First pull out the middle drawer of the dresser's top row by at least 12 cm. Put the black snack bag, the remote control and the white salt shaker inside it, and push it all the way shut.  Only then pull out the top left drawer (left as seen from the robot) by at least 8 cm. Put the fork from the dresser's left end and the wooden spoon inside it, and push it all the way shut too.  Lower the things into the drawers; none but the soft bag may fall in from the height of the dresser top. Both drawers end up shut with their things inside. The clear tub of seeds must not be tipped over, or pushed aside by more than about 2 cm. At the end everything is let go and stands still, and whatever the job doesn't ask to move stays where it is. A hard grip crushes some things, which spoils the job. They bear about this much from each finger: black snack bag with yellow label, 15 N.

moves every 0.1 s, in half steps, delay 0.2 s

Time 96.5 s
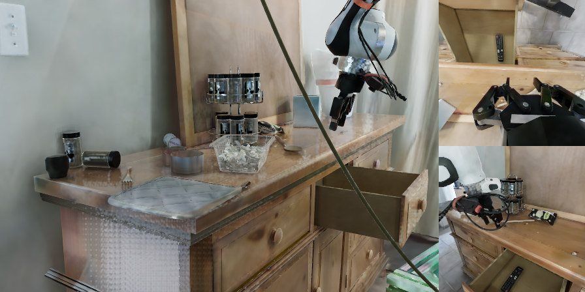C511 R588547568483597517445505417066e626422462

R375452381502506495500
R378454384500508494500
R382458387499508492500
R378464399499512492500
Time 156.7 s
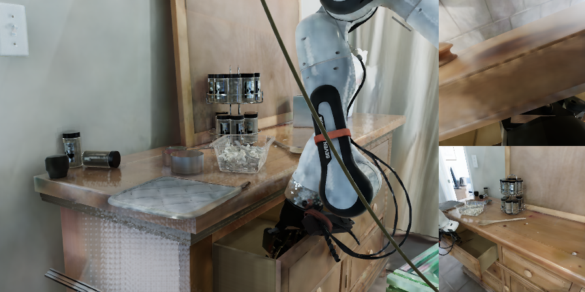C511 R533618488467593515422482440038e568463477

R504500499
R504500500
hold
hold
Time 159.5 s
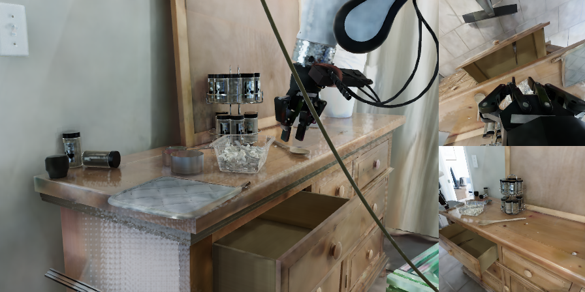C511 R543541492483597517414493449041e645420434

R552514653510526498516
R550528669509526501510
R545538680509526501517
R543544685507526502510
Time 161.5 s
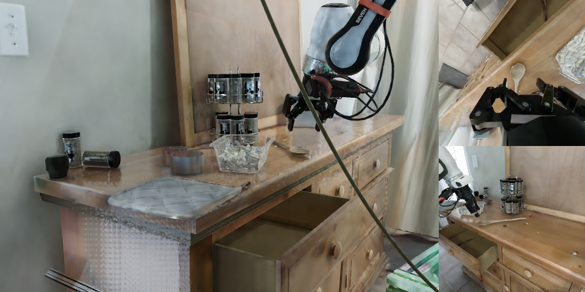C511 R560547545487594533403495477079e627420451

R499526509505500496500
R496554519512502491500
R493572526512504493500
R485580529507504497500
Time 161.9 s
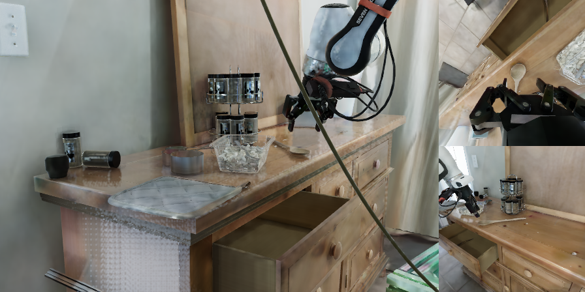C511 R561548545489593534403497476079e626420453

R482580531
R480572531
R481550524
R487530516500504504500
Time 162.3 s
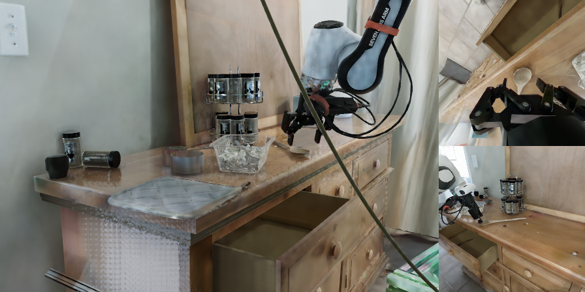C511 R561558548493592538403502476079e621422462

R491512510502504506500
R493502505502502506500
R496498501
hold
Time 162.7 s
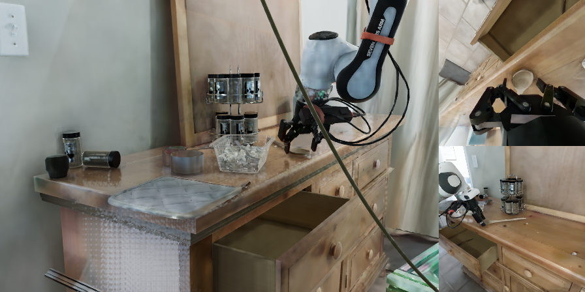C511 R559563551493593537403502477079e618425468

R497502499501502504460
R499504498501502502460
R497504497500502500460
R497502497500500500460
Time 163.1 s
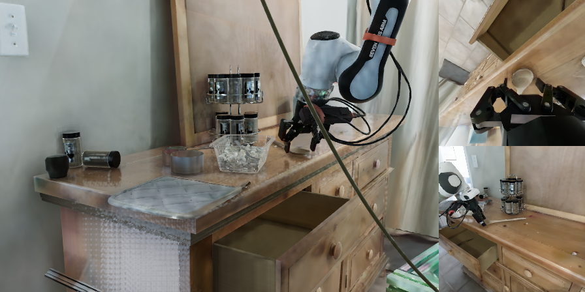C511 R559563551491592538403500477071e618425469

R495500498500500500460
R495500498500500500460
R495500498500500500460
R497500497500500500460
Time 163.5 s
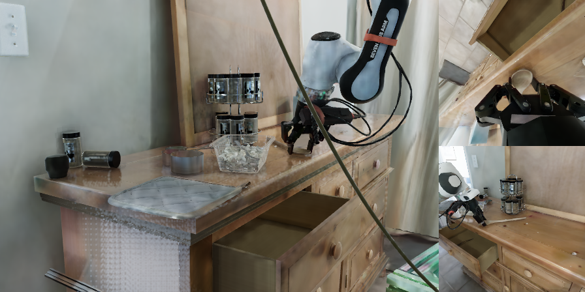C511 R559563551491592538402500478056e618425469

hold
hold
hold
hold
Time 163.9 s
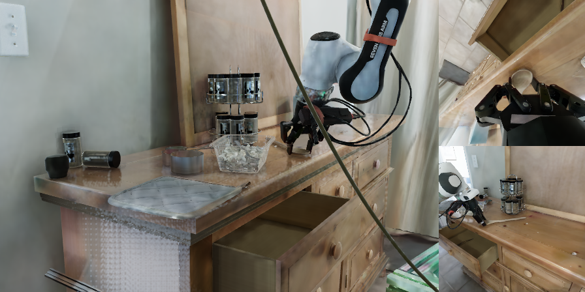C511 R559563551491592538402500478056e618425469

R503458497501500497490
R506416493503500497490
R513384472500506496490
R526366445497510493490
R540384397490518491490
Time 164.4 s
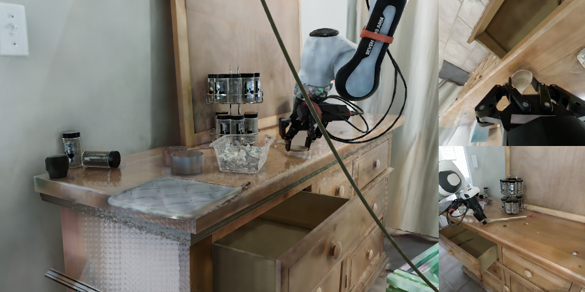C511 R557559552490592538402498480056e619424465

R547406360482526492490
R556434322475536490490
R559452302472542489490
R561460290472548489490
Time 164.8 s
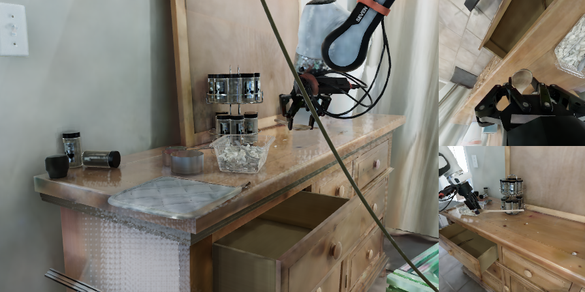C511 R559543542497594535400500492056e628420448

R560464288474552488490
R558472304479548489490
R553480325481544490490
R544508359483534494490
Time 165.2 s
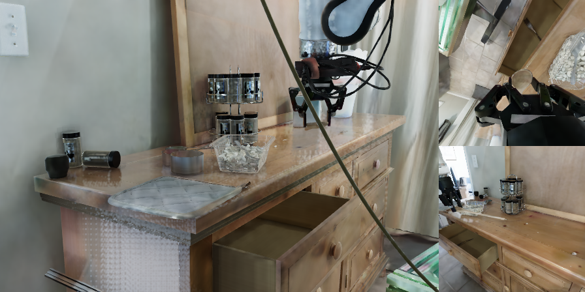C511 R564538514509598520401506515056e639420432

R536534388482526498490
R526568422482514503490
R517590444481504505490
R511572466487500505490
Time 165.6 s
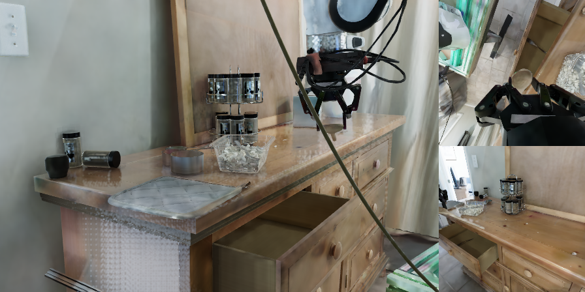C511 R568539495513599510405510530056e647422424

R507548478491500504490
R503524486493498503490
R500510489494498502490
R500504489494498502490
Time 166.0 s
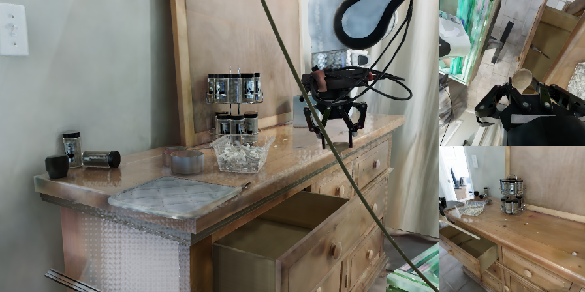C511 R570548490513599505406510531056e645422426

R500504489494498502490
R501504491
R502504495
R503502497
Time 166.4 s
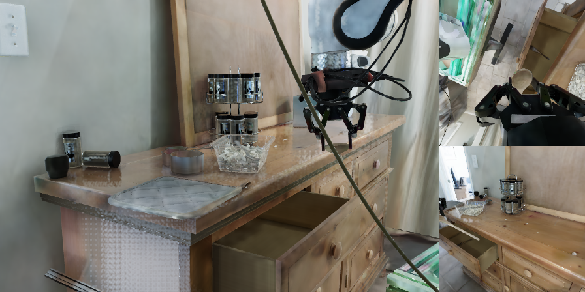C511 R569548490512599504406510531056e645421427

hold
hold
hold
hold
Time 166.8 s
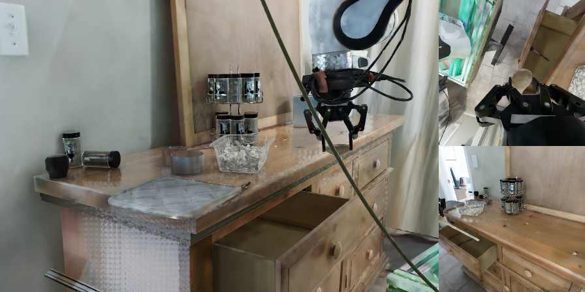C511 R569549489512599503405510530056e644421427

R498534501496492501490
R496566500493484503490
R493598498491478504490
R491618499488474502490
R482624503489466504490
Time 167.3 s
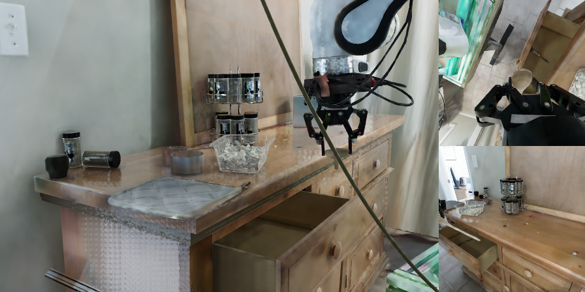C511 R569553489510599503404509525056e642421429

R475624507491458505490
R461618521497444510490
R451612529502432512490
R443604537506422517490
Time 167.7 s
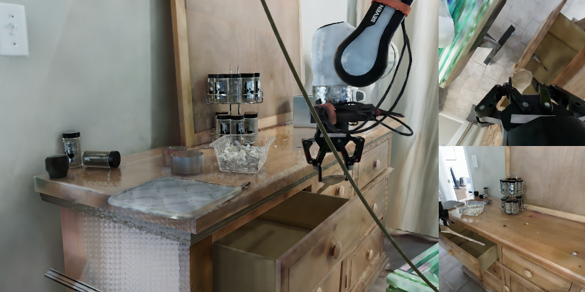C511 R567569489505600500400505508056e629419442

R435596544508418521490
R434596547511422524490
R436600550512428525490
R444604543512444521490
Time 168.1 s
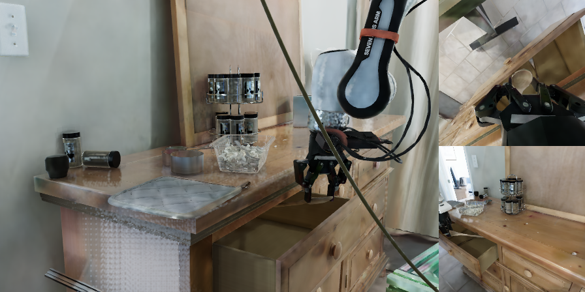C511 R559582494493600505405495470056e613423458

R452608536512458515490
R456610525514474509490
R458608518514484508490
R460608513516492507490
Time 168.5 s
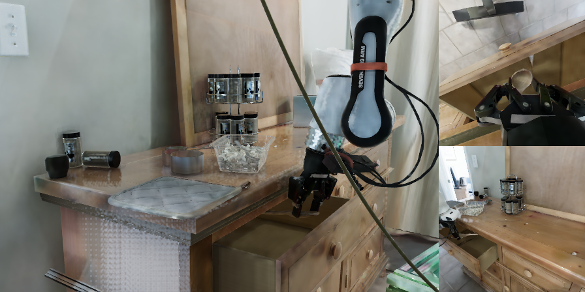C511 R553594500480598509417488445056e598434473

R463608516514498508490
R468606517514500508490
R470604518512500510490
R477578513509500507490
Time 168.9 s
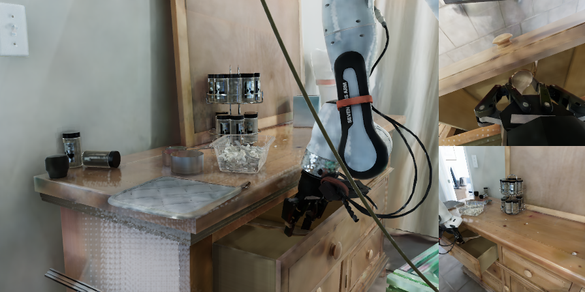C511 R548607502475596515419488442056e581448477

R484554508506498504490
R487530505
R486512503
R488506502501498502522
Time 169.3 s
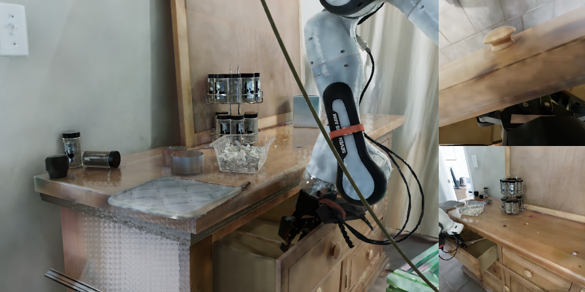C511 R547617504473594519420488442056e572461480

R491506499500498500522
R494506496500498500522
R496508495500500500515
R499508496499500498506
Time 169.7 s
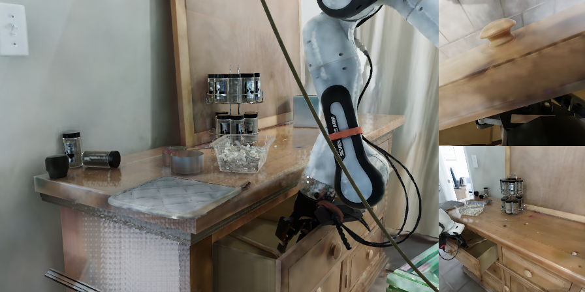C511 R545618505472594519420488441067e571462480

R500506496
R501506497
R501504497
hold
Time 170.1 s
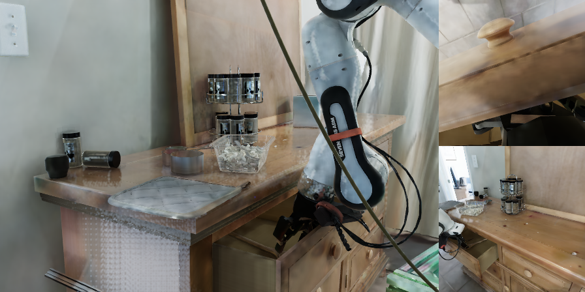C511 R545618505472594519420488441078e570463480

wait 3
R509466495502494499500
R515432490505486496500
R523398483506480493500
R530370473505476490500
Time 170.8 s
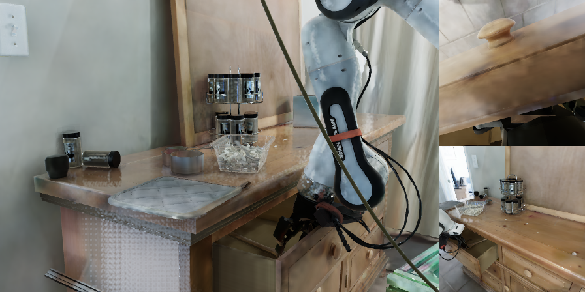C511 R545618505472594520421489440078e571462479

R541346463495480481500
R550330457486484473500
R561332451480484469500
R572340447479484467500
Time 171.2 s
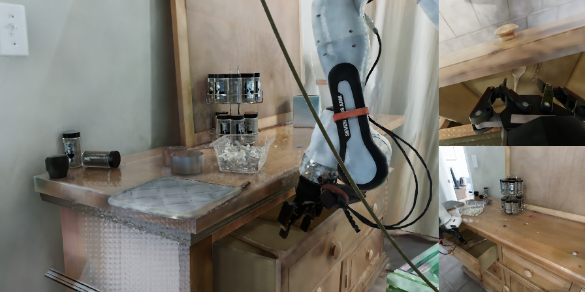C511 R548605504477595520424495435078e578448471

R596374437479478467469
R618406433479474467469
R632442430478468470460
R634466429477466473460
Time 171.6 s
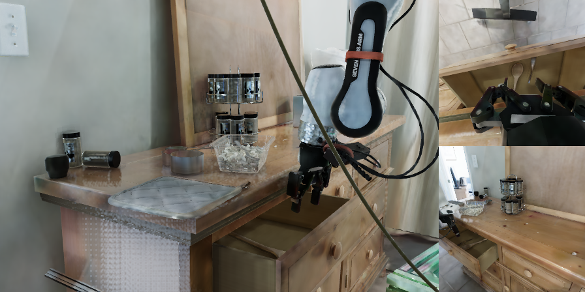C511 R555587497493599508428501431070e603427460

R614498439479472480460
R594520449484476487461
R571560466492482495465
R554594479496488500474
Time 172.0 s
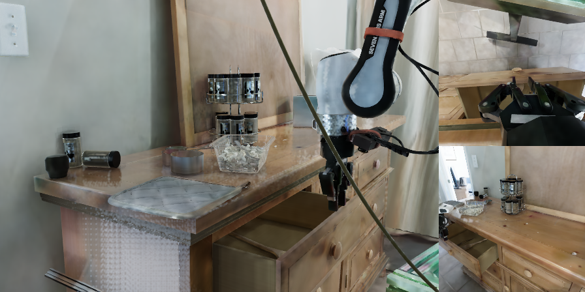C511 R572584487507600497438502422032e616422455

R534616493499492503482
R523630500500492500492
R512632504500494500500
R499628509
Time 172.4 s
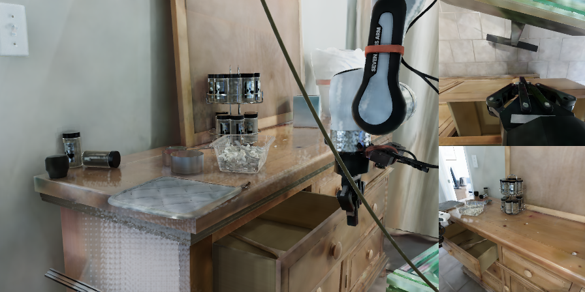C511 R579594483508600496441501419001e606426460

R495594510
R493560509
R492530507
R490510506498496505500
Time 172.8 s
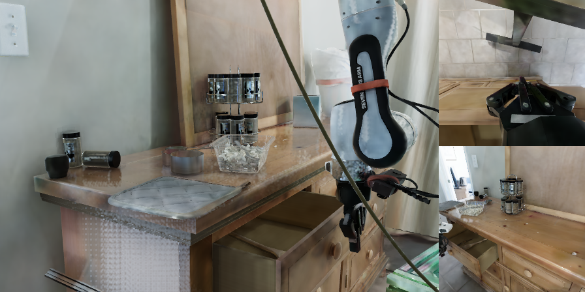C511 R581609483509599496442502419001e589439472

R491500504498496505500
R493498503498496505500
R497498503
hold
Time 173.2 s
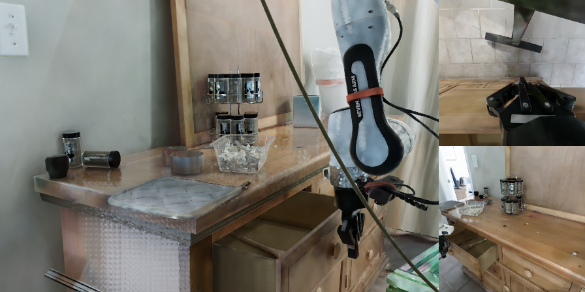C511 R580612484509599496442502419001e586442475

hold
hold
hold
hold
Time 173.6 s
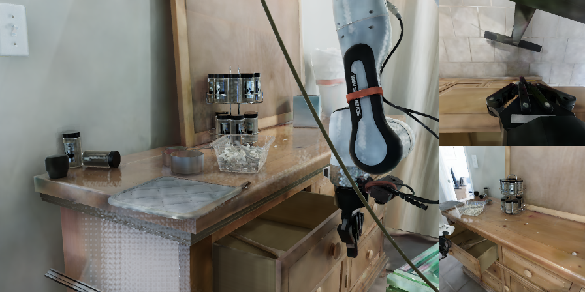C511 R580612484508600495443500418001e587442477

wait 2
R480498514505506507500
R459498528509512514500
R424500553514522527500
R398504569518530536500
R369506589524536545500
